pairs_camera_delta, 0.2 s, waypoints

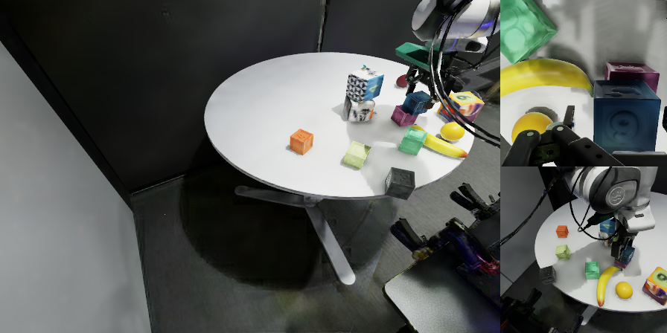R 542 -209 779, 9 71 70, -24 -67 70, 84. Camera 542, -8 -70 -71

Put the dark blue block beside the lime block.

position x=+3 y=+1 z=+9 rotation rx=+0.7 ry=-0.1 rz=-0.1 grip=-41
